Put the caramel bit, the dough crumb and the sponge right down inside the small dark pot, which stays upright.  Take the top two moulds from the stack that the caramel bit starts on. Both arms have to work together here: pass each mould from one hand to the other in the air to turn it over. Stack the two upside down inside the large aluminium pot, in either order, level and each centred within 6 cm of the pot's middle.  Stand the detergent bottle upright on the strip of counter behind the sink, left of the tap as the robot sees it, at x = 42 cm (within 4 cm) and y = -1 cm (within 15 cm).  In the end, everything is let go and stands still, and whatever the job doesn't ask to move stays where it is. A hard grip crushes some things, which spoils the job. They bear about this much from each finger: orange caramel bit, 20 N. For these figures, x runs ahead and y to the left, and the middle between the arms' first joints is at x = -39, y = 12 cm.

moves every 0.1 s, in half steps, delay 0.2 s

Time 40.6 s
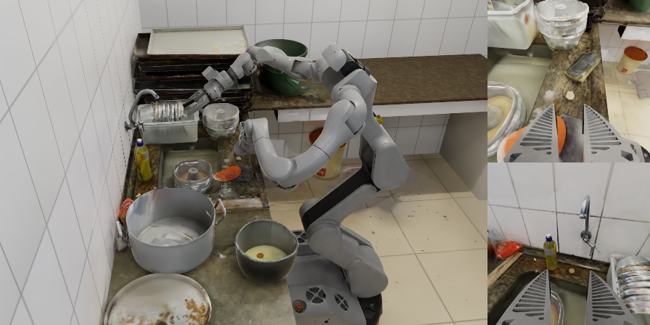C534 R436752716421553470464500593070e570736771 L499803702485575565597500523048e533727568

L497506528
L496502522
L498502518500502498500
L496502516
L497502514
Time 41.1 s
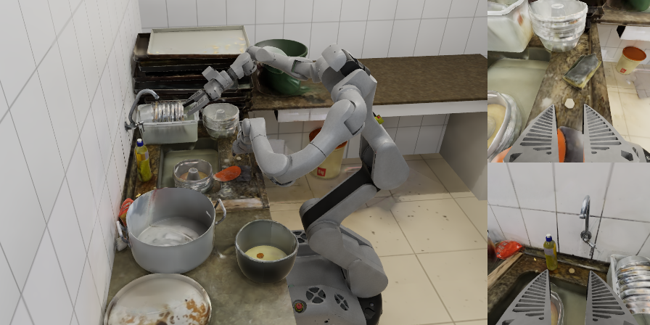C534 R436752716421553470464500593070e570736771 L498805707486575565598500521048e531727573

L499502514502502500500
L499502514
L499500512
L499500508
L499498506
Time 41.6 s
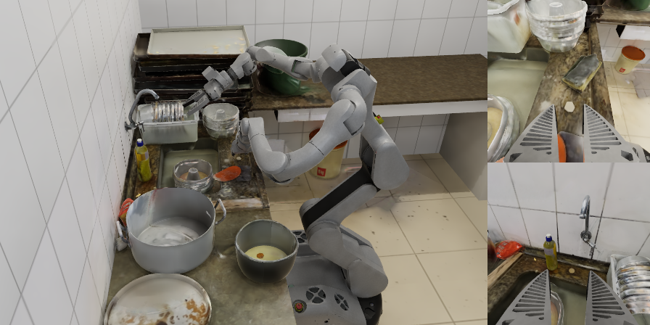C534 R436752716421553470464500593070e570736771 L498806710487575565598500520048e530726575

L500498504
L500498504
hold
hold
hold
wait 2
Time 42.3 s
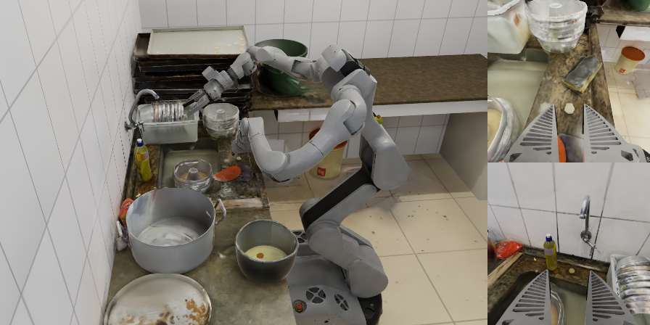C534 R436752716421553470464500593070e570736771 L498806710487575565598499520048e529727577

L500504504500502500495
L499508506500502500495
L496526520500500500495
L495546532
L499544526
L502532516
L503520508
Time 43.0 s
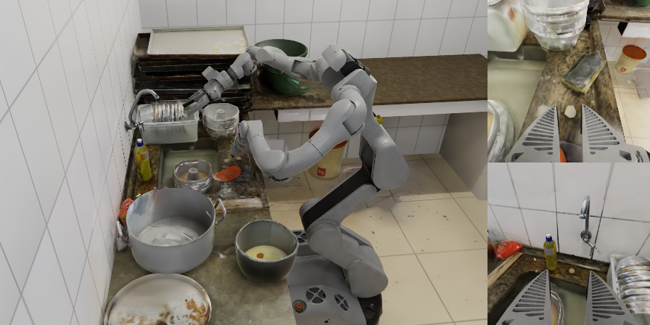C534 R436752716421553470464500593070e570736771 L496813715487575565598500519042e529728580

L504512502
L502506500500500500495
L502504500500500500495
L502502500500500500495
L502502500500500500495
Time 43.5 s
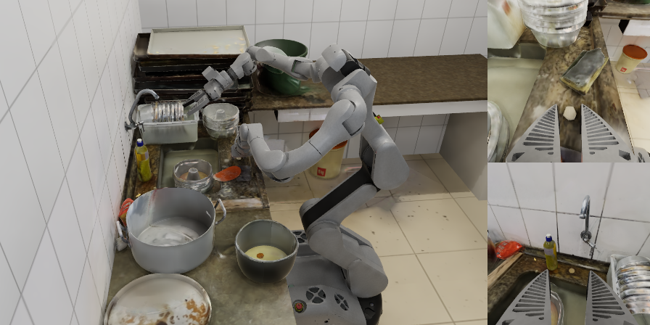C534 R436752716421553470464500593070e570736771 L496816716487575565598500519038e529729582

L502502500500500500495
L502502500500500500495
L500500500500500500495
L502500500500500500495
L502500500500500500495
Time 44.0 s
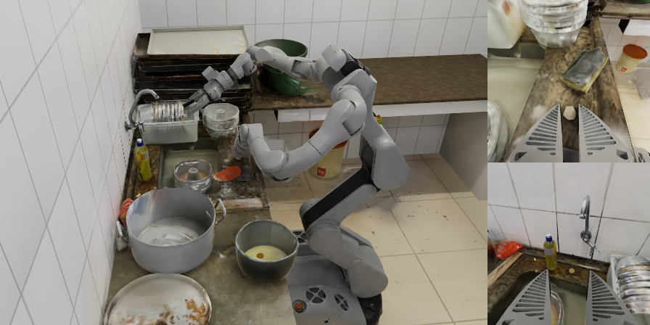C534 R436752716421553470464500593070e570736771 L496816716487575565598500519026e529729582

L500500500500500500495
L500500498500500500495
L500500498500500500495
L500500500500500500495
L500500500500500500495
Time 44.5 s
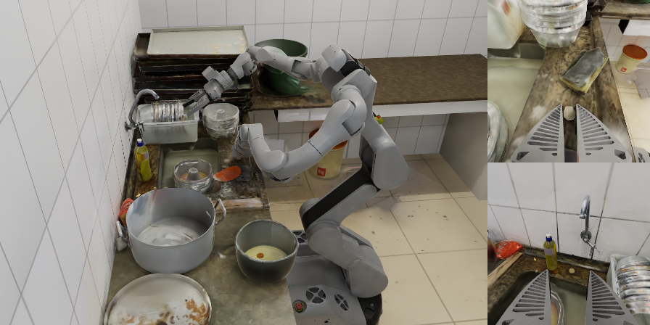C534 R436752716421553470464500593070e570736771 L497816716487574566598500519021e529729582

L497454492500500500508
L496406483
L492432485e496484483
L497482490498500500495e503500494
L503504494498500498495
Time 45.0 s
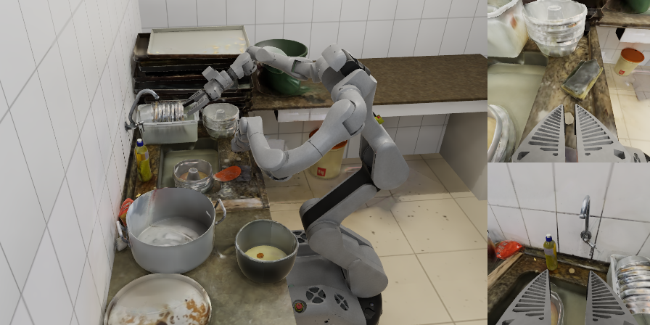C534 R436752716421553470464500593070e570736771 L496804714487574566598500519018e528727580

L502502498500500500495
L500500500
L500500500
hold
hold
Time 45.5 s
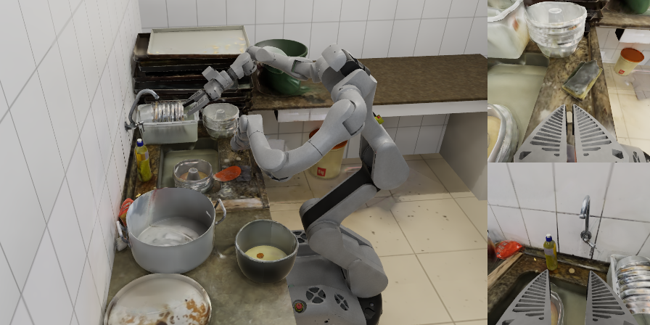C534 R436752716421553470464500593070e570736771 L496804714488574566598499519011e529727579

hold
L500512500500506500530
L502522500502512500530
L496524502502514500517
L492524501502516500500
L492512501502510502500
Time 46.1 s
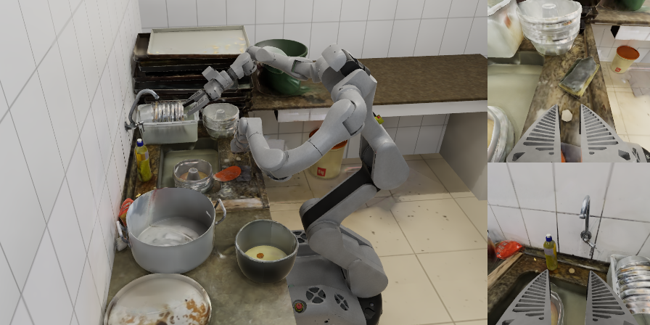C534 R436752716421553470464500593070e570736771 L498809714493574567599499512039e528726579

L494508503502506502500
L500514502502508500500
L498514502502508500500
L496506504502506500500
L498504504
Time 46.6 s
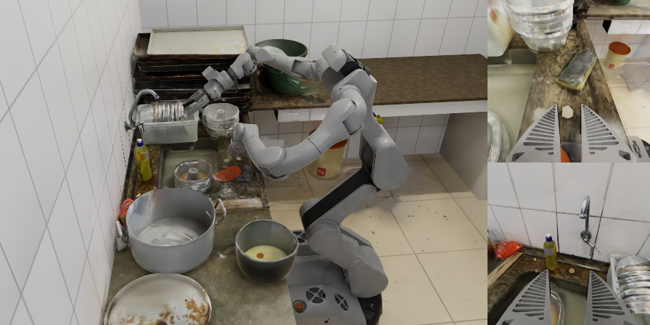C534 R436752716421553470464500593070e570736771 L497813714498574568600499504039e527724580

L498506504
L500508502
L502510502502502500500
L502508502
L502506502
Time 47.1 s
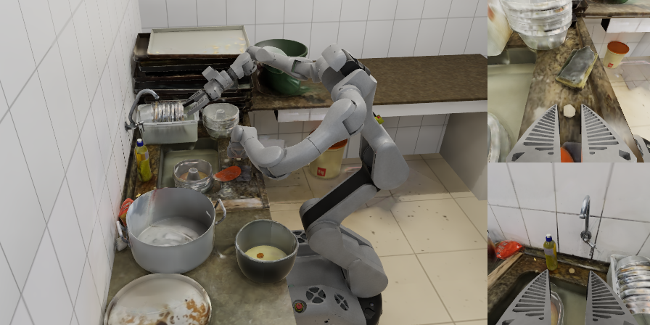C534 R436752716421553470464500593070e570736771 L497815714499573568600499502039e527724581

L502504502
L502504502
L502502502
L504502502
L504502500
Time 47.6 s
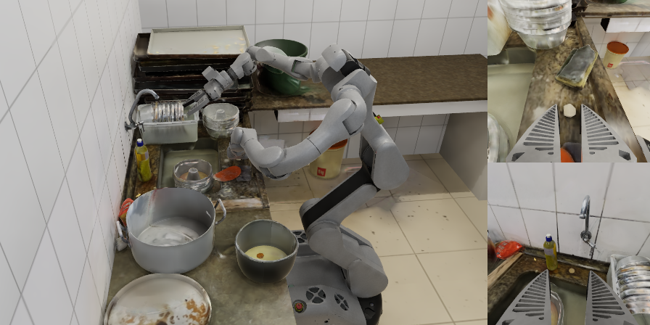C534 R436752716421553470464500593070e570736771 L496816714499573568600499502039e527724581

L504502500
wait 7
L502502500500502500495
L502502500500502500495
L502502500500500500495
L504502500500500500495
L504502498498500500495
L502502498498500498495
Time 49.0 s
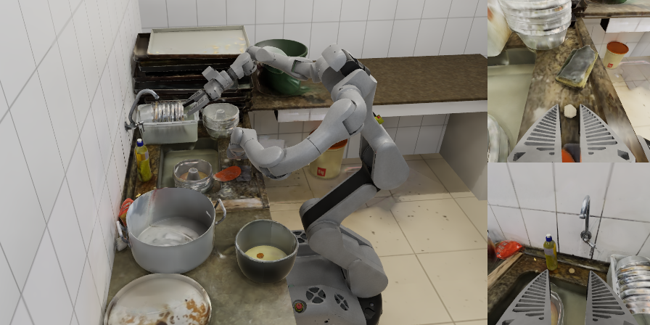C534 R436752716421553470464500593070e570736771 L497816714499573569600500502031e527724581

L500502498500500498495
L500500496500500500495
L502500496500500500495
L502500498500500500495
L498500498498500500495
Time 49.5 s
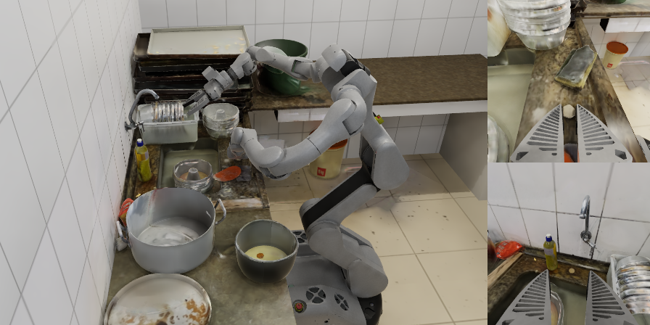C534 R436752716421553470464500593070e570736771 L497816714499573569600500501021e527724581

L498500498498500500495
L498500498500500500495
L498500498500500498495
L500500500500500498507
hold
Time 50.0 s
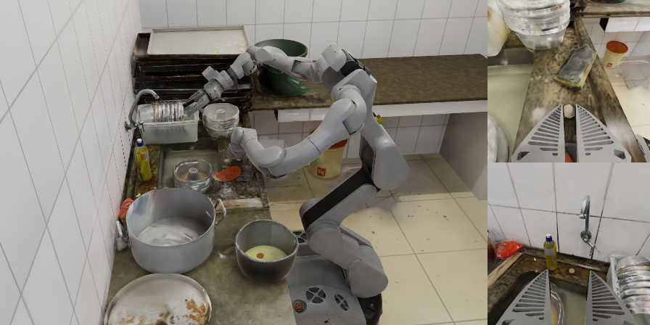C534 R436752716421553470464500593070e570736771 L497816714499573568600500501019e527724581

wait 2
L500496500
L500492500
L500478498
L498466496
L496476496
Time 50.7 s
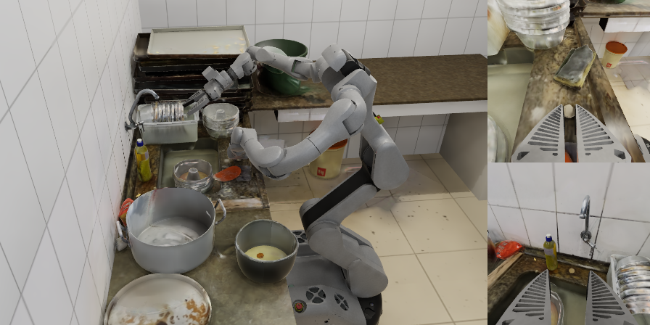C534 R436752716421553470464500593070e570736771 L498815714500573568600499501019e527723581

L496490498
L496496500
L496496502
L496496502
hold
hold
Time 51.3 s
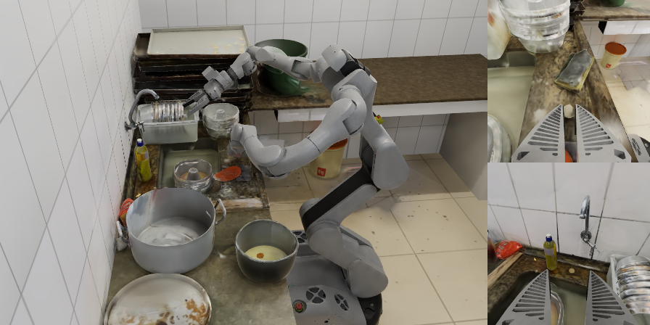C534 R436752716421553470464500593070e570736771 L497812713500573568600499501019e526722579

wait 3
L503468488500496502500
L505436476502492502500
L505444454502486502500
L507466438502480502500
L515478431504480500500
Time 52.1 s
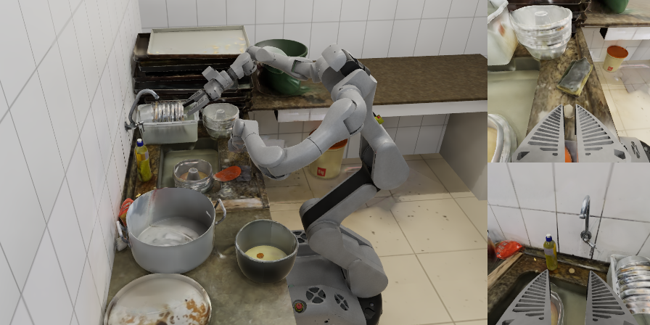C534 R436752716421553470464500593070e570736771 L497801710494572569600501507019e529722573

L517478431504480498500
L516480429502478500500e559534434
L516484427502478500500e565534437
L526494428502480498500
L522494428502480498500
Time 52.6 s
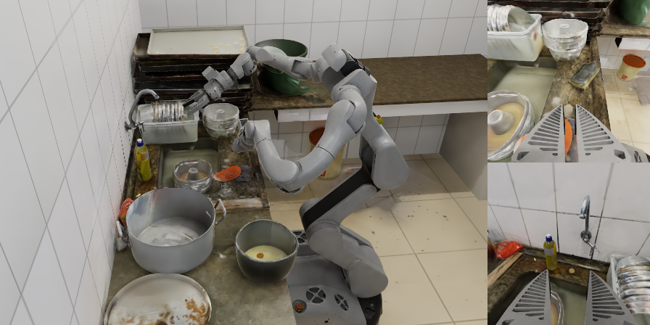C534 R436752716421553470464500593070e570736771 L498792694480569570596502527019e540725556

L520492428502480498500
L518492425502482498500
L518492427500484498500
L516492429500484500500
L516492429500486500500
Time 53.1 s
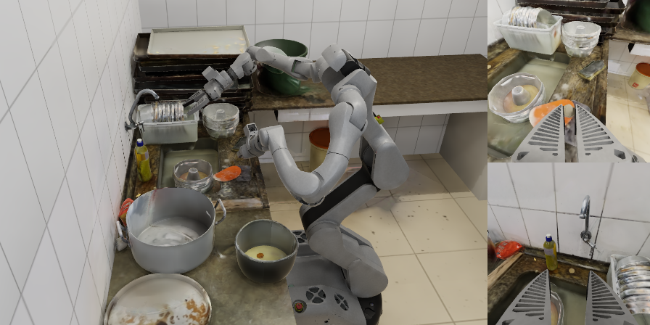C534 R436752716421553470464500593070e570736771 L501788678469567567591501541019e555726542

L518494427500488498500
L514494425500488498500
L516494427500488498500
L518496427498488498500
L518496425498488496500e575422476
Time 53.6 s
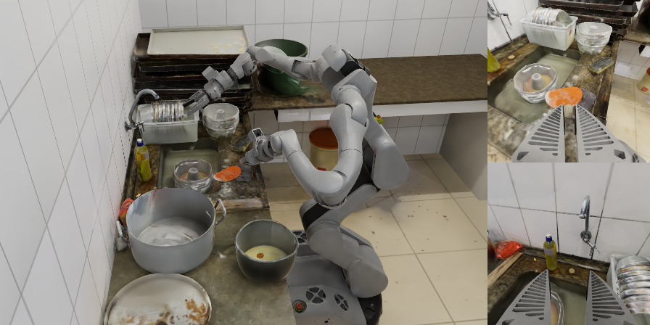C534 R436752716421553470464500593070e570736771 L503784660461567564586501551019e571714531

L516496425500490496500e576404484
L528508429499490494500
L524504426498488496500
L542516422499488490500e637586502
L547522398499482486500e656608507
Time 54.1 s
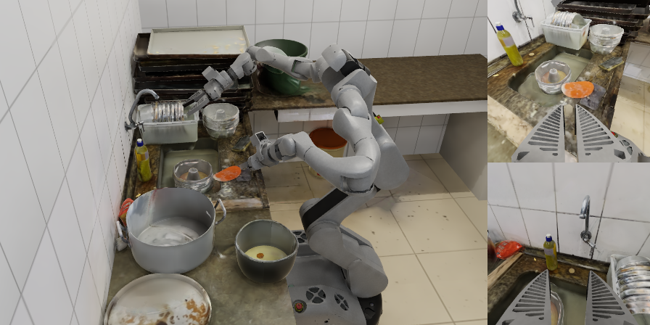C534 R436752716421553470464500593070e570736771 L502778644454566560581503558019e589698526

L544522374499476486500e668600512
L543526364500474484500e663574519
L545528376500476484500e640544523
L545524414501484486500
L529506433501488494500
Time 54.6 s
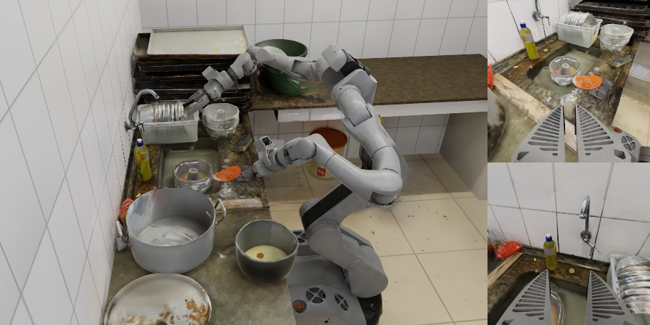C534 R436752716421553470464500593070e570736771 L507777621450568554574501568019e616712528

L521500432500488496500
L519498434500490496500
L517500431500490496500
L516500429500488496500
L513500431498488496500e539476512
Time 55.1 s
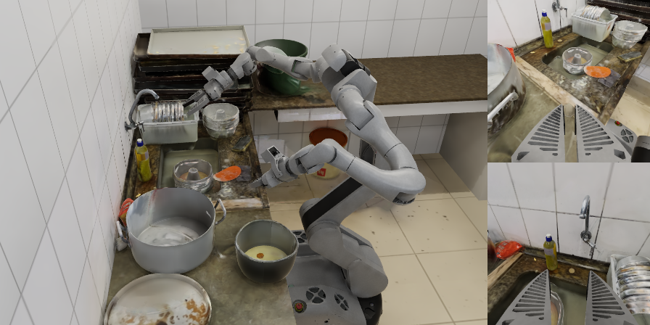C534 R436752716421553470464500593070e570736771 L511775605447569549568499574019e633714533

L513500431498490496500e531474509
L515504433499492494500
L512502429497492494500
L512504429495492493500
L512508427495492491500
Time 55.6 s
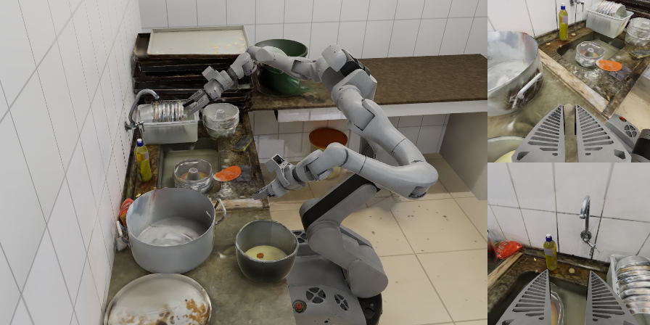C534 R436752716421553470464500593070e570736771 L514774587445572543561498579019e642709536

L512510427495492491500
L512510427493492491500
L512512429493492491500
L512512429493492491500
L509516433495494491500
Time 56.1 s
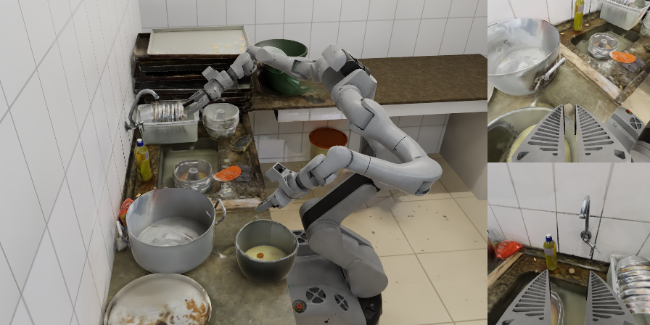C534 R436752716421553470464500593070e570736771 L516775567447577535554499584019e644704536

L509522437495494491500e489472491
L502528446495496493500
L499536454495498493500
L494542461495498493500
L491546467496498496500
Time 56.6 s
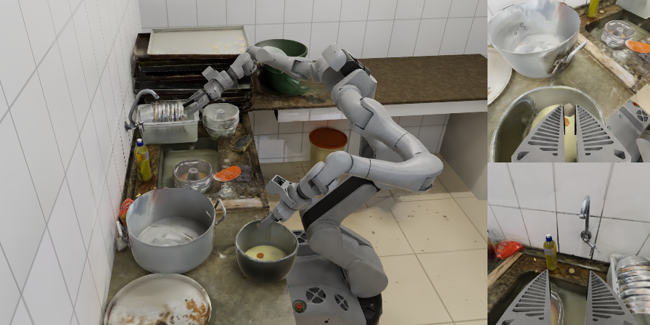C534 R436752716421553470464500593070e570736771 L518780551451582529549499587019e641700534

L485554474496500498500
L482560478
L480562484496502498500
L479558488
L483534492
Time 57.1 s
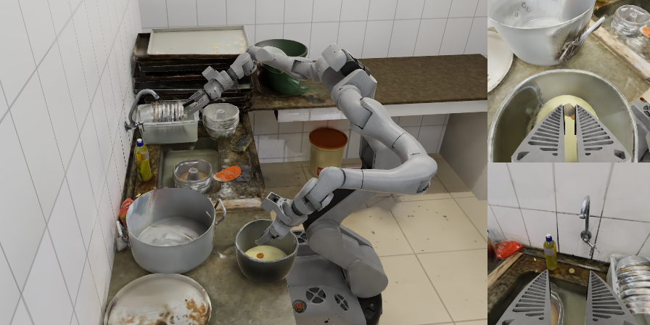C534 R436752716421553470464500593070e570736771 L516793546453584528548498588019e636700532

L487528493
L490536495
L490534495
L490524495
L490520497
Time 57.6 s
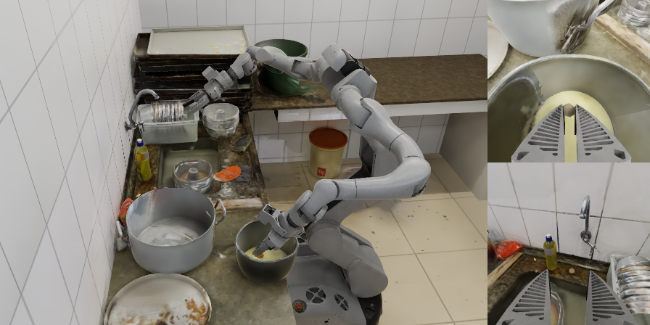C534 R436752716421553470464500593070e570736771 L513804544454585527548498588019e631701530

L492516497
L494512497
L494512497
L494512497
L494510497
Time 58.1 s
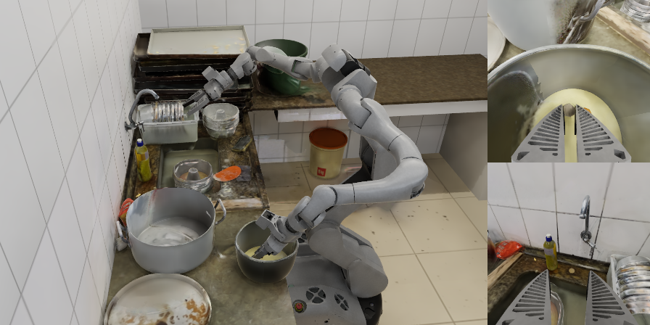C534 R436752716421553470464500593070e570736771 L512809544454585527548498588019e629703529

L494510497
L494508497
L496502498498500500514
L496500500498500500514
L498500502498500500509
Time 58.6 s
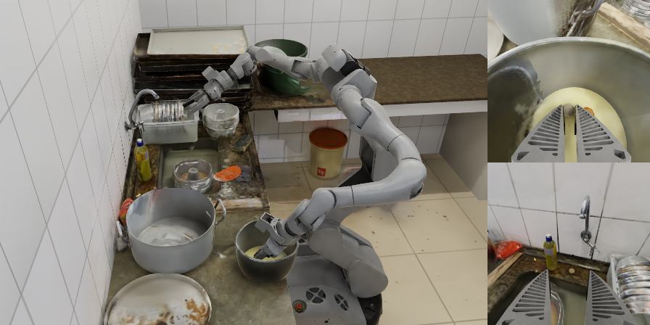C534 R436752716421553470464500593070e570736771 L512811543454585527548499588023e628703529

hold
hold
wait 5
L504494500
L504484502
L515442508
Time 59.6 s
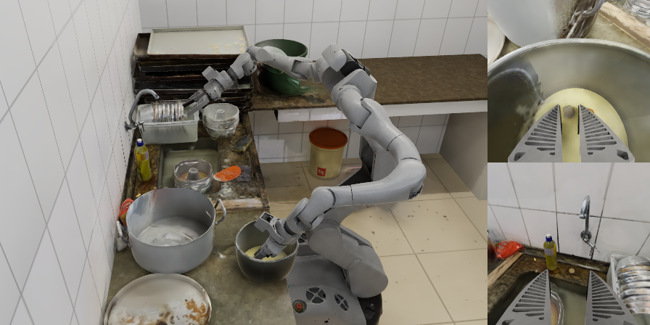C534 R436752716421553470464500593070e570736771 L511811543454585526548500588031e629702529

L527404513
L534406524502502498500
L533418530
L524430535504504500500
L520438538504504502500
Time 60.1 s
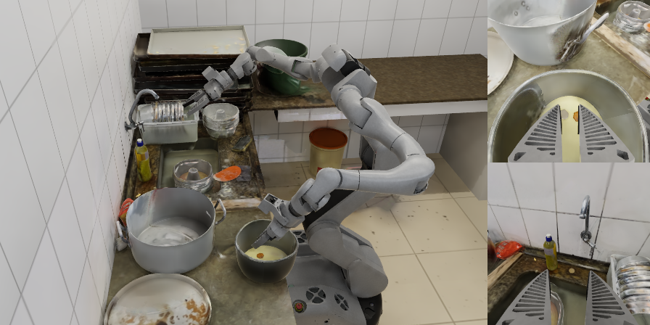C534 R436752716421553470464500593070e570736771 L515789547453584526549500587031e636699532

L513448544504504504500
L511458551506506505500
L502470559505508507500
L497478562505510509500
L493486566507510511500
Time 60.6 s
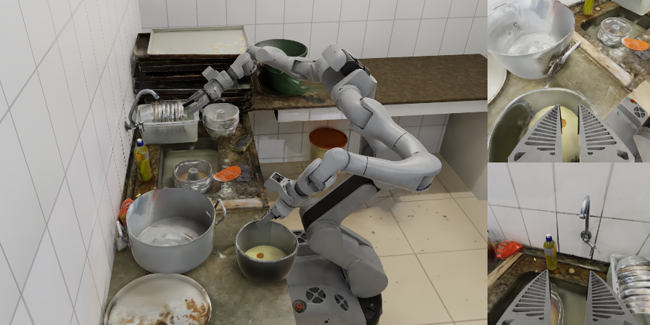C534 R436752716421553470464500593070e570736771 L518777560452581532554499584031e641699534

L488490571507510511500
L488490573507512511500
L488490573507512513500
L488492571507512511500
L488492571507512509500
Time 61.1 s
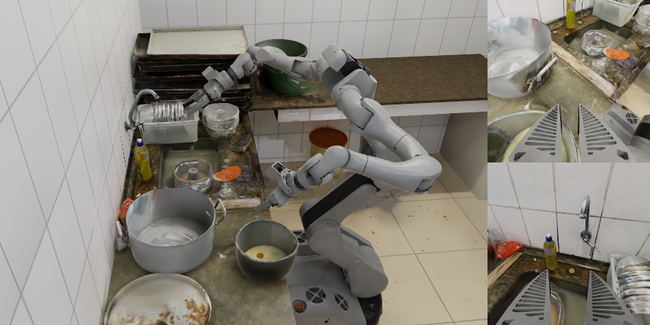C534 R436752716421553470464500593070e570736771 L517775576449576541561498579031e642703535

L486494571505512507500
L486494573505512507500
L486496573504514504513
L486498573504514504513
L484500573504514502507
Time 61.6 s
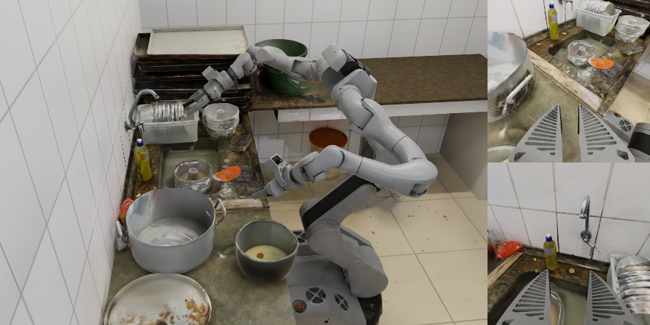C534 R436752716421553470464500593070e570736771 L515776596451571551569497572036e636705533

L484500573502514500500
L483502569502516500510
L483504569502516500510
L481502568502514500507
L481502568500514500500
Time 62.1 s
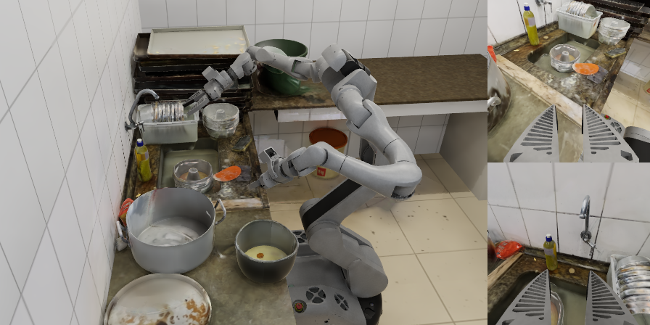C534 R436752716421553470464500593070e570736771 L513778615459570559578493562051e621703528

L481502568500514500511
L481502568502516502510e412462499
L481502568502516502506e409468502
L469490567502514504500
L455478564499514508510
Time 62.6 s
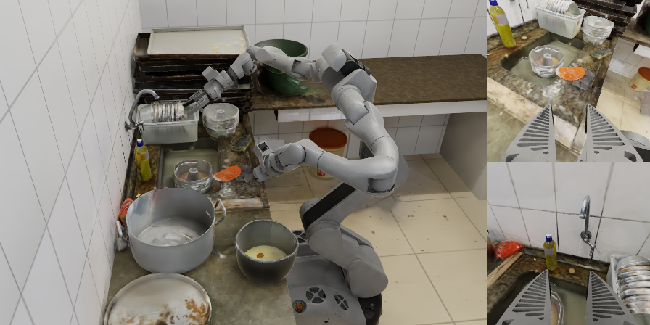C534 R436752716421553470464500593070e570736771 L514784633471570565585487552061e601699526

L454474578501516508510e409622502
L455476598503520506506e394650517
L455472618505524509500e374640531
L459468620505526509511e371604545
L457466598505520509511
